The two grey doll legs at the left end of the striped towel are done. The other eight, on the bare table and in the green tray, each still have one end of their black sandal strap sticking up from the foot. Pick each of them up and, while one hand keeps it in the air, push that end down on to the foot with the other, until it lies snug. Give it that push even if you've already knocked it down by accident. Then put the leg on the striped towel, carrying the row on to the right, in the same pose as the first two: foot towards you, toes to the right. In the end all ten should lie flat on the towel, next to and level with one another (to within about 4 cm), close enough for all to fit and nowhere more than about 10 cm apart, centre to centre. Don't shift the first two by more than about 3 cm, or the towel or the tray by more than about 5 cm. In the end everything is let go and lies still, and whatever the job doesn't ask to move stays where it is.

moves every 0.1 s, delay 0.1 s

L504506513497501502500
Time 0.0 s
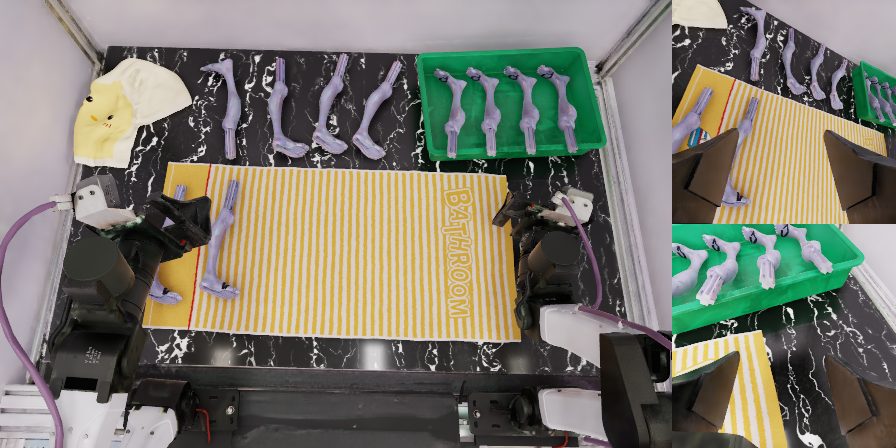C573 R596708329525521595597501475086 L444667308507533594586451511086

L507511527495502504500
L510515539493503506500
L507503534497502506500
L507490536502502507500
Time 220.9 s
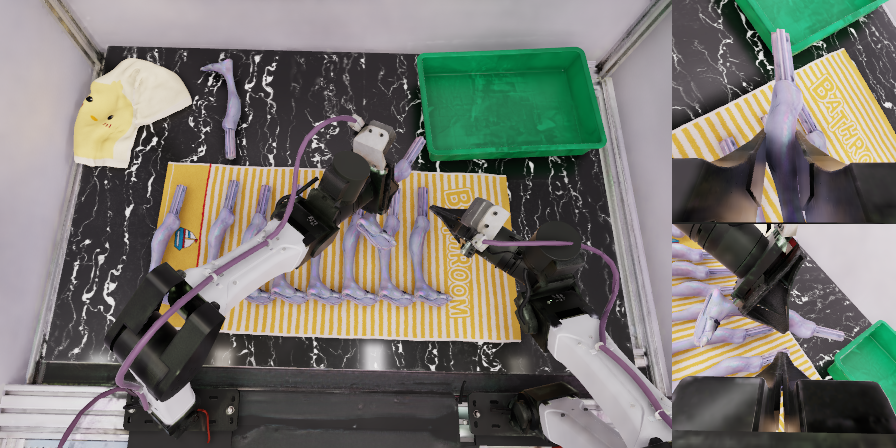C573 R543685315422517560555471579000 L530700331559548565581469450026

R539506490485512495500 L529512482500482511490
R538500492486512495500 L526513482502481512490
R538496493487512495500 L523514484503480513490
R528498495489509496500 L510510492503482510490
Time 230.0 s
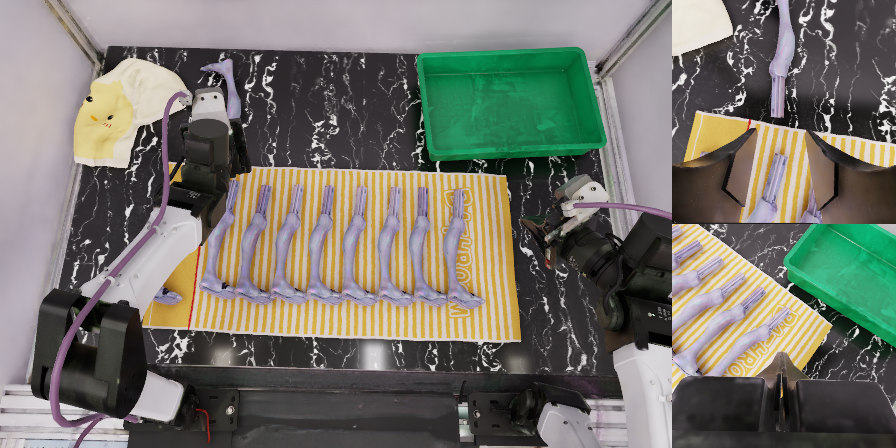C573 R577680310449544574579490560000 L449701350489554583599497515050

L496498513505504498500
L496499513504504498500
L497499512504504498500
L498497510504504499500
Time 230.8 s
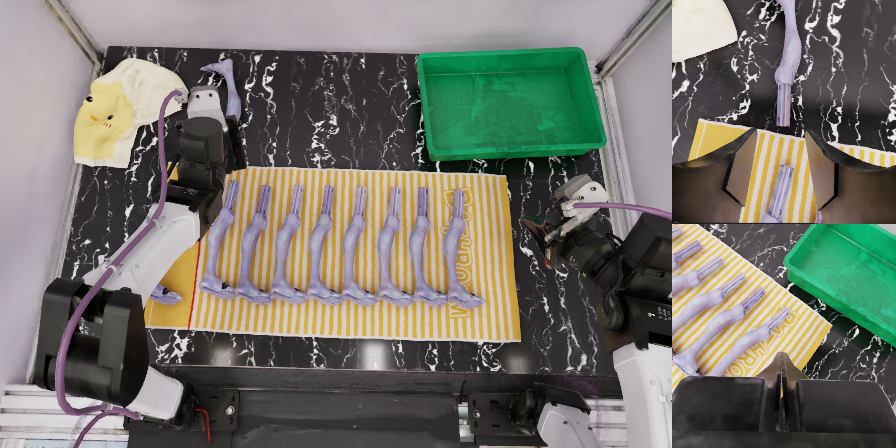C573 R577680310449544574579490560000 L447703353489553584599497515050

L501494507503503498500
L501495506503503499500
L501495504502502499500
L502495503
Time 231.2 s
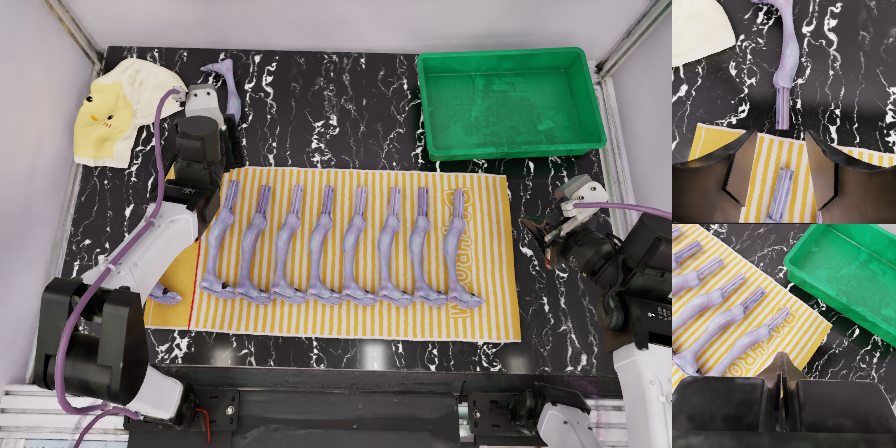C573 R577680310449544574579490560000 L447702354491551585599495513050

L501497502
L500497501
L500497501
L500497501
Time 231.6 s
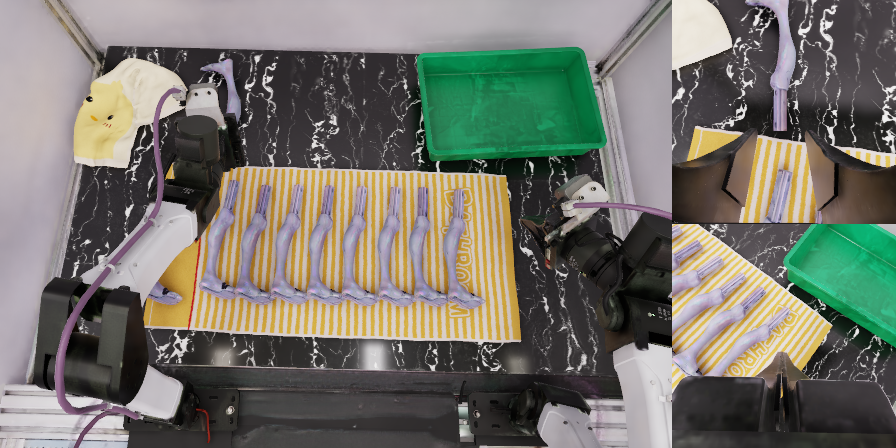C573 R577680310449544574579490560000 L447702354492551586599495512050

L499497501
L499498501
hold
hold
hold
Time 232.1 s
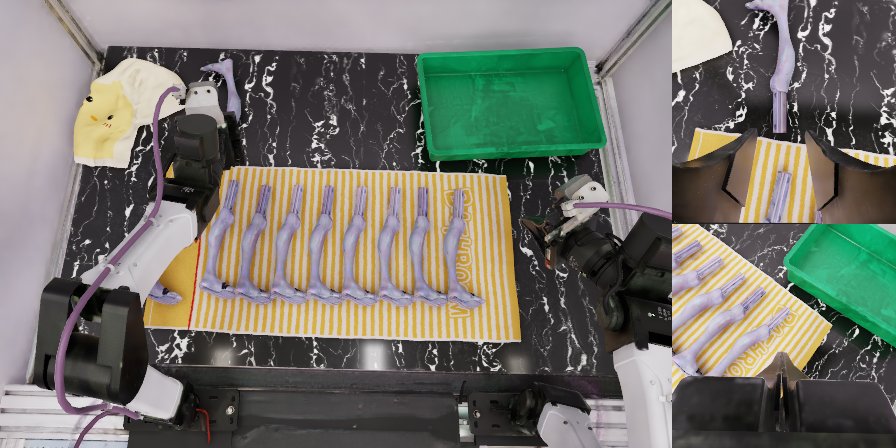C573 R577680310449544574579489560000 L447701355493551586599495512050

hold
L499514506500500500493
L498527513500500501493
L497535517500500501495
L496540519
L497535521503501500500
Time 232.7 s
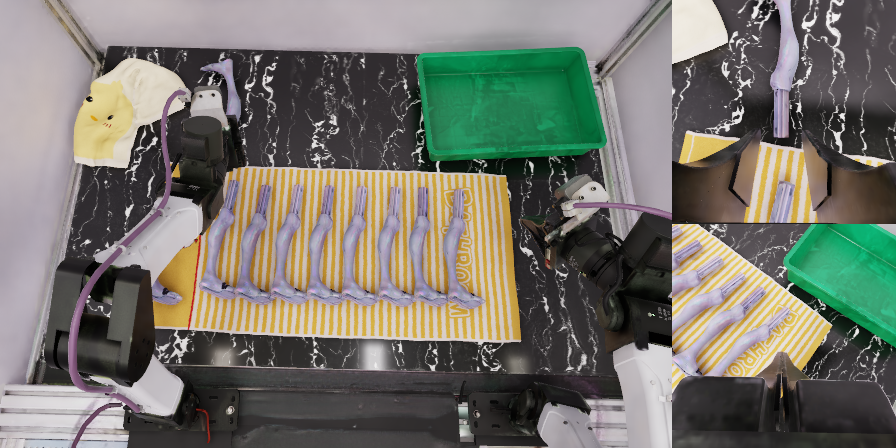C573 R577680310449544574579489560000 L446713358491554584599496513043

L499520519505501500500
L500515519505501500500
L501511518505501500500
L502509517505501499500
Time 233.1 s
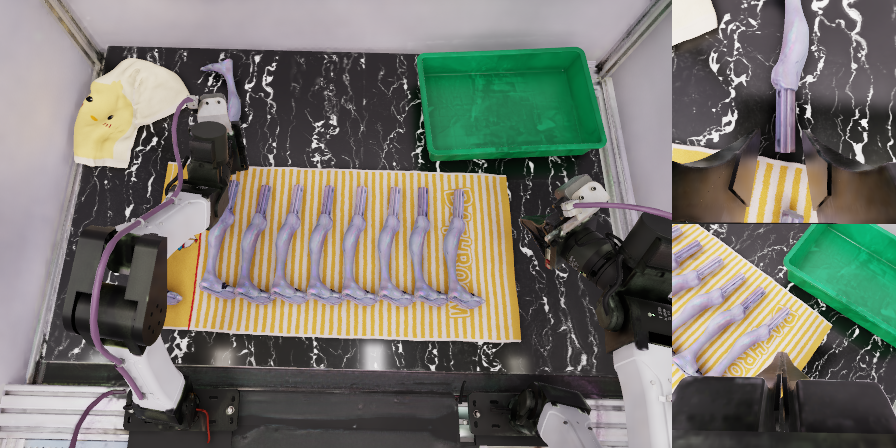C573 R577680310449544574579489560000 L445721361491554584599497513043

L501511513504501499500
L500509508
L501505508
L501500506
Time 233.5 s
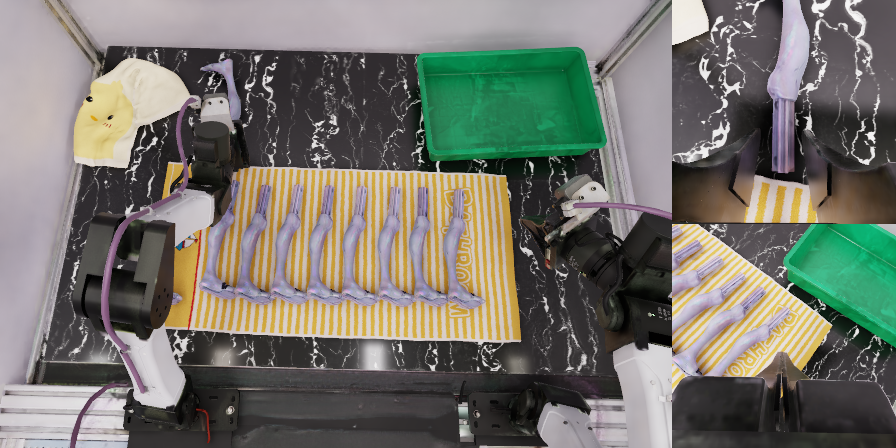C573 R577680310449544574579489560000 L445725365491552585599496513043

L501498505
L501499503
L501499502
L501500502
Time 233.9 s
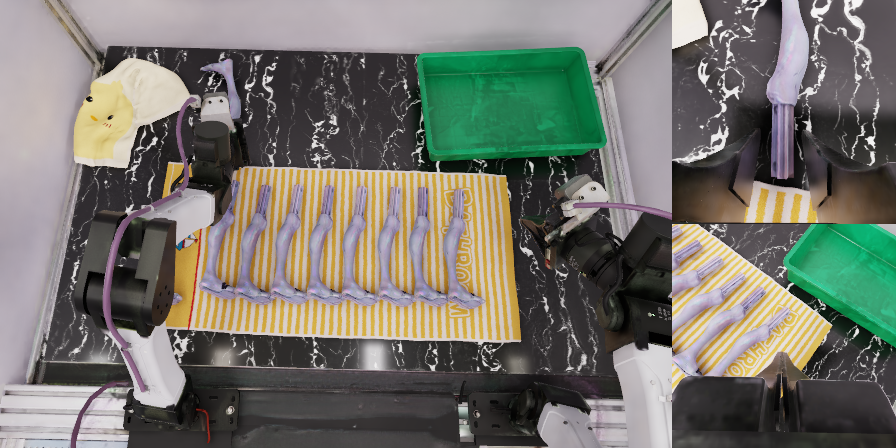C573 R577680310449544574579489560000 L445725366491551586599496513043

hold
hold
hold
L500500500500500500460
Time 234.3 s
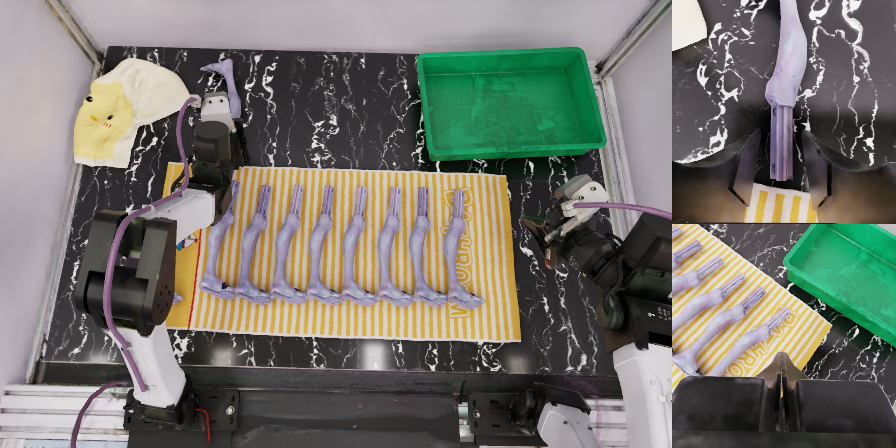C573 R577680310449544574579489560000 L446725366492550586599495512043

L500500500500500500460
L500500500500500500469
L500500500500500500484
L500500500500500500484
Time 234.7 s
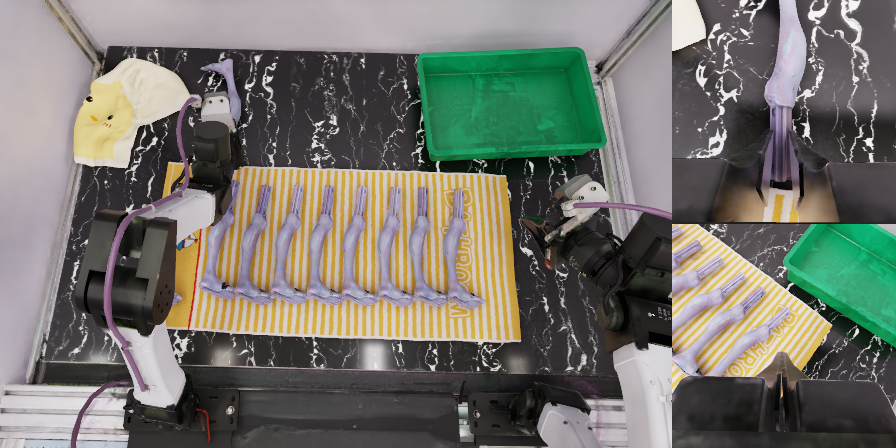C573 R577680310449544574579489560000 L446725366492550586599495512016

L500500500500500500484
L500491500
L500483500
L500474500
L500466499
L500468498
L500470499
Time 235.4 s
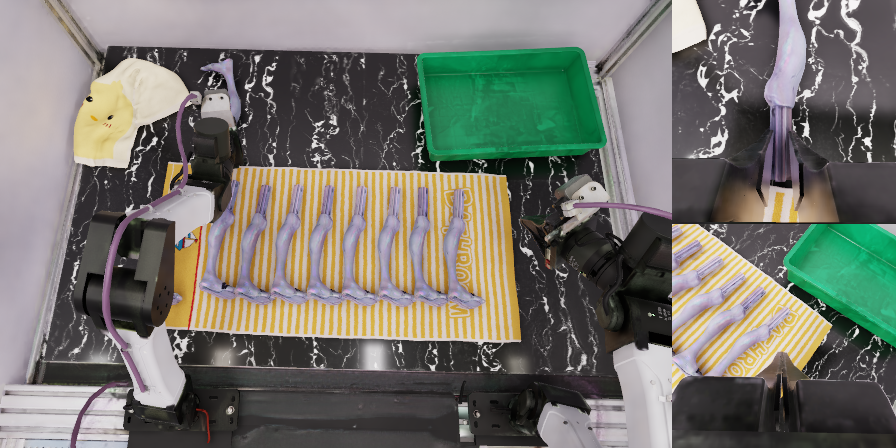C573 R577680310449544574579489560000 L446723365492553584599496512016

L500474502503500500490
L500477502503500500490
L500476503504500500490
L500475504505500500490
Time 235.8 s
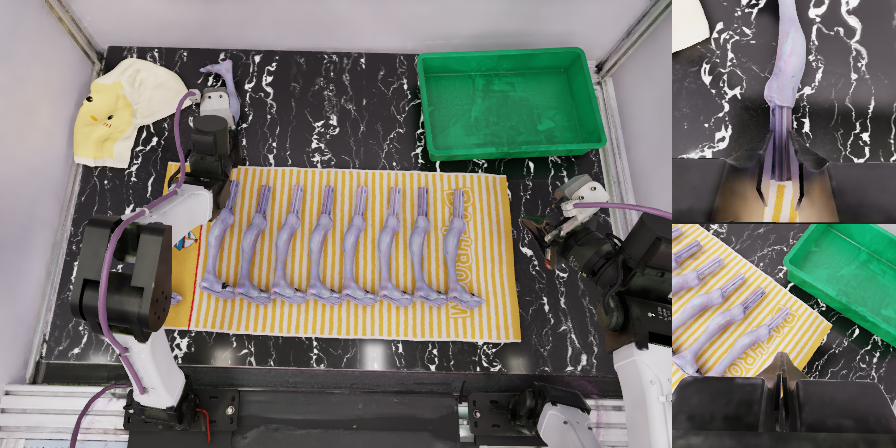C573 R577680310449544574579489560000 L446722365492555583599497512016

L500476505505500500490
L500481505505499500490
L500491503
hold
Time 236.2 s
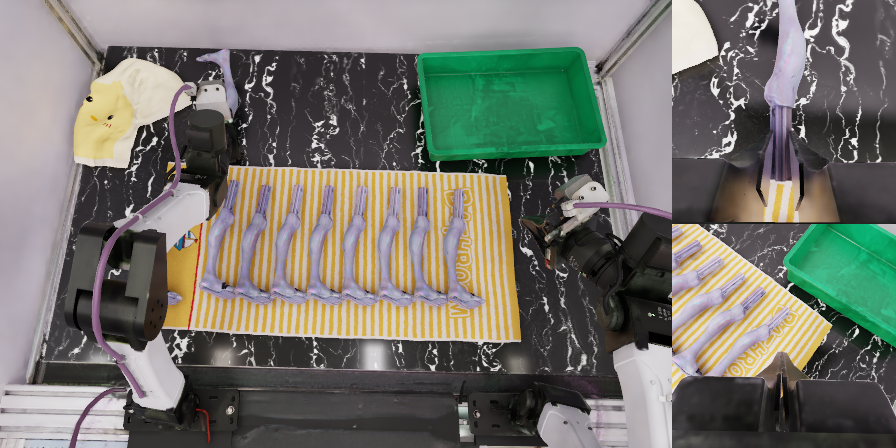C573 R577680310449544574579489560000 L446715366492550586599496511017

L501505499
L501505499
L501505499
L501505499
L501505499
L501505499
L501505499
L500505499
L500505498
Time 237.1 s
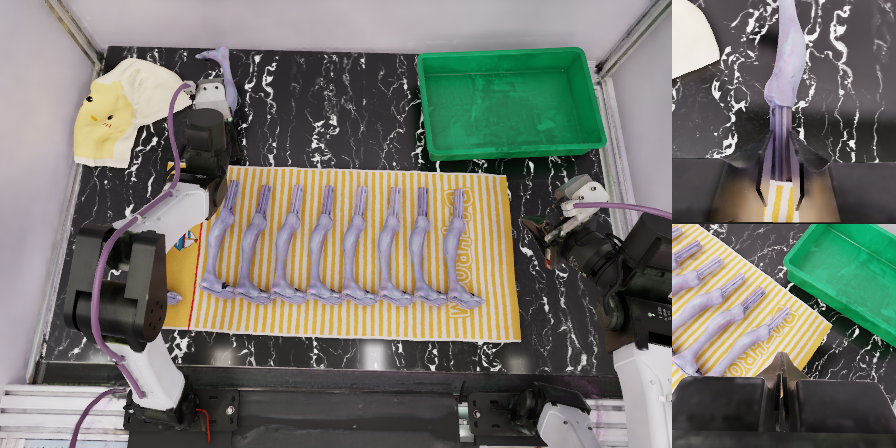C573 R577680310449544574579489560000 L446715367492549587599495511017

L499506498
L500506498
L499506498
L500506497
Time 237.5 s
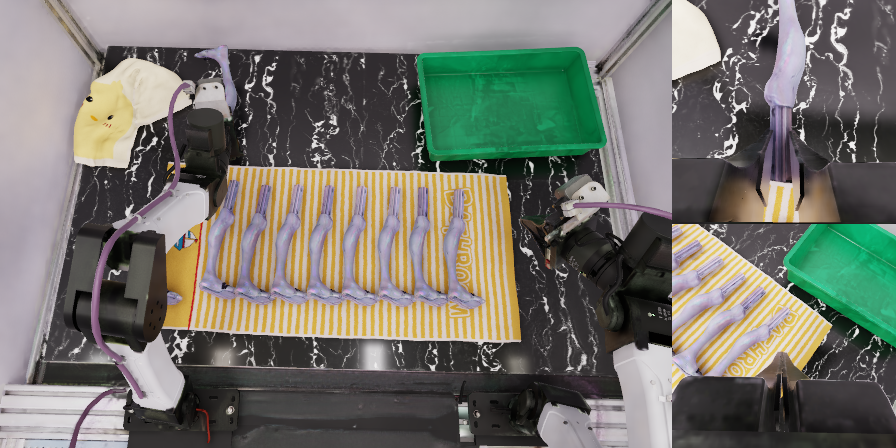C573 R577680310449544574579489560000 L445715367492549587599496512017

L500506498
L500506498
L500505498
L500503498
hold
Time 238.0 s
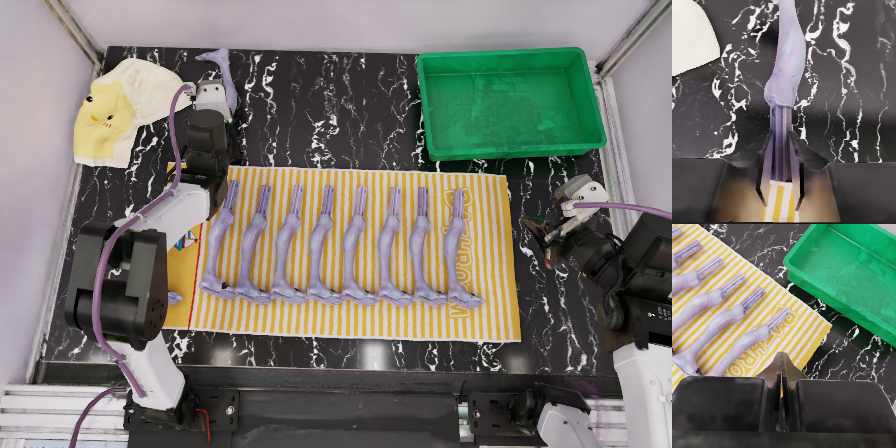C573 R577680310449544574579489560000 L445716366492550586599496512017

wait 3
L504485499499505498490
L509470497498509496490
L509470497498509496490
R496500501499498500500 L518461494498514494490
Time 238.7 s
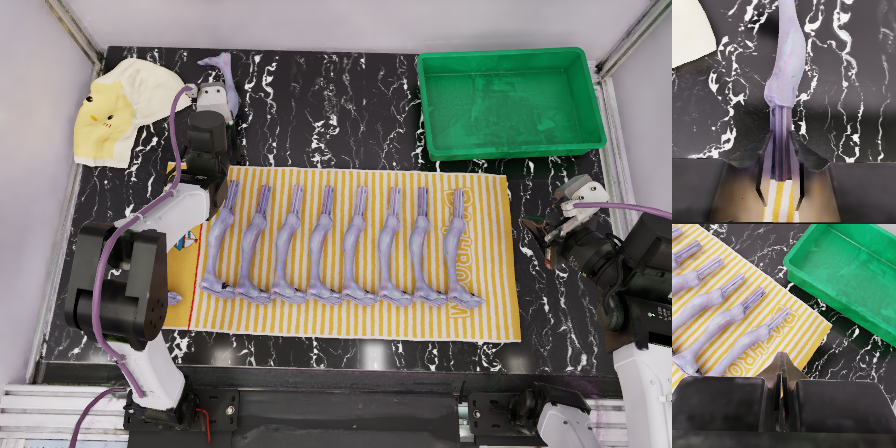C573 R577680310449544574579489560000 L447718364495555583599495509017

R492499502498497500500 L523454494500519492490
R483499504497492499500 L530454490499525491490
R475497505496488499500 L534456486498528490490
R467496505495484499514 L536460483496530491490
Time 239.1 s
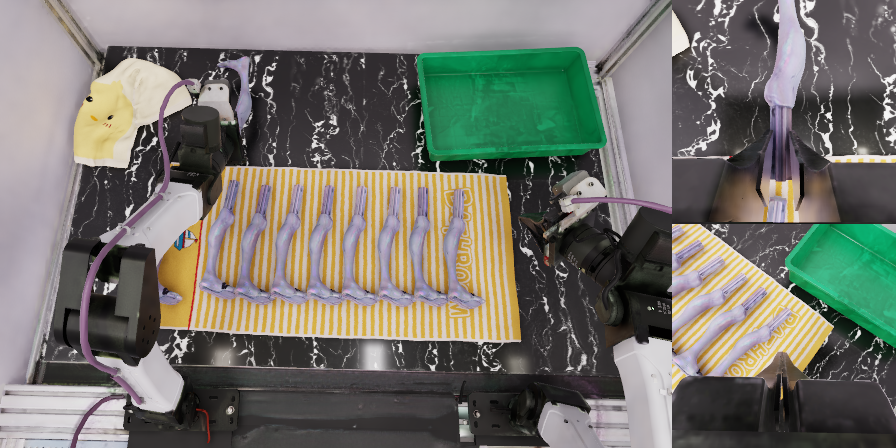C573 R574680312446545571576491564000 L453711360512558581599488494017

R464497505494482498508 L538463480495532491490
R462497504494481498514 L538465478494533492490
R461496502494480499500 L538465476494533492490
R460496501494480499513 L538465474494533492490
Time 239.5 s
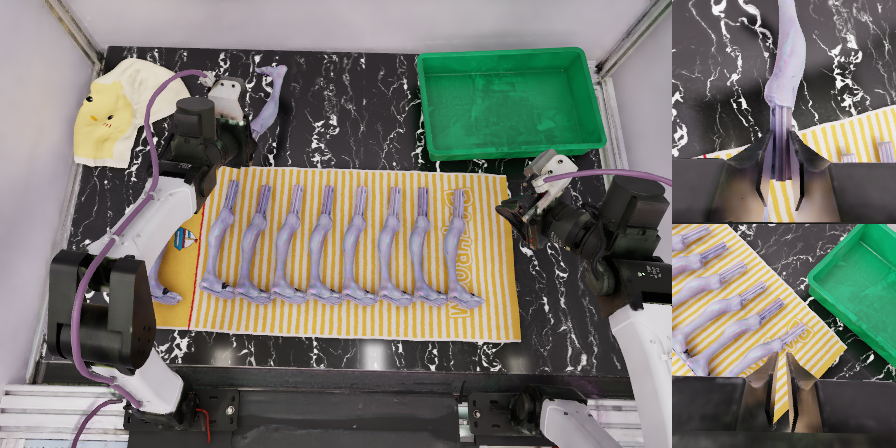C573 R564679316437550559565492576014 L463707355536563569593480470017

R460495500493479499508 L538465473494534492490
R459495499493479499513 L539466471494534492490
R459495498493478500508 L540469469493535492490
R459496497492478500513 L541475467491535492490
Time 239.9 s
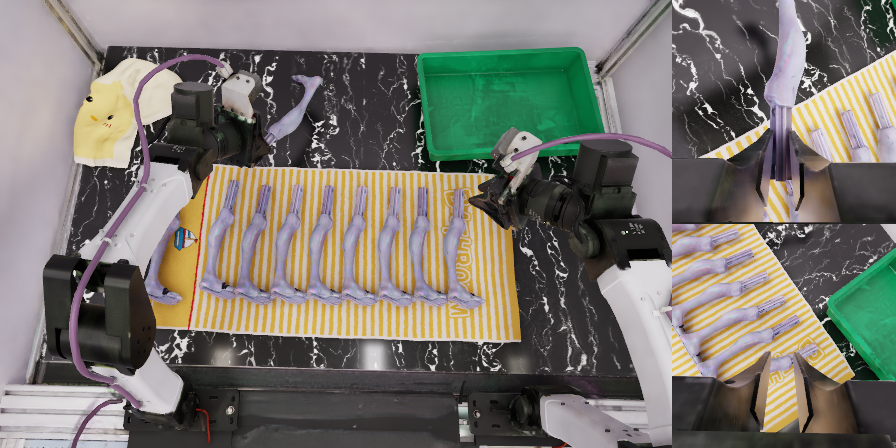C573 R553677320429554545551495586029 L470699350554563555582474449017

R459496496492478500508 L542481465489536492490
R459496496492478500513 L543486461487536491490
R459497493492478501508 L543486458486536490490
R459498493491478501513 L542484456486535489490
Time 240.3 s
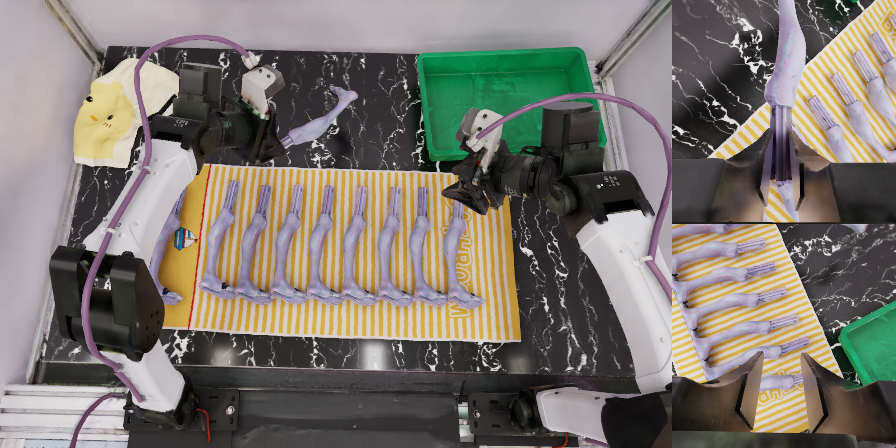C573 R542675324423557529534498594044 L479695345568565533565467431017

R459498492491477501508 L541481456487535488490
R460500490491479502506 L540480455486534487490
R464503487491481502500 L537480455486531486490
R471504484491485502500 L531482457486526486490
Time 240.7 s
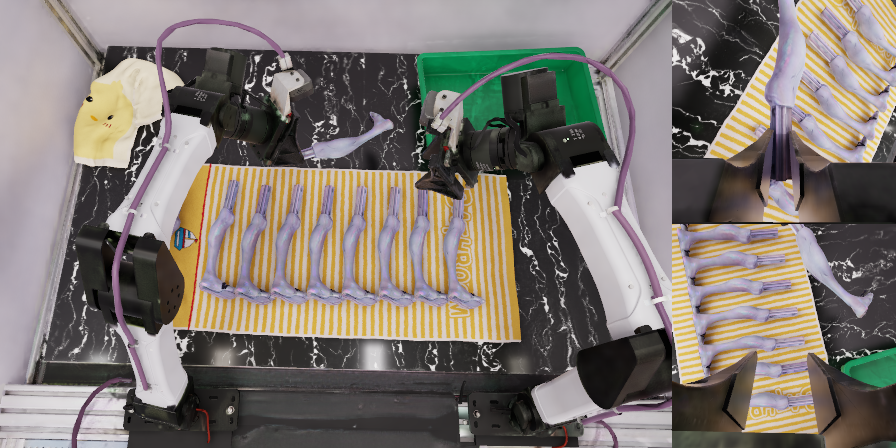C573 R531675328420559512517502599052 L489693340577564508542460419017

R475504484492488503500 L525483459487521487490
R479505484494491503500 L521482463488517488490
R481505485495493503500 L519480468489515488490
R482504487495494503500 L518480471490513488490
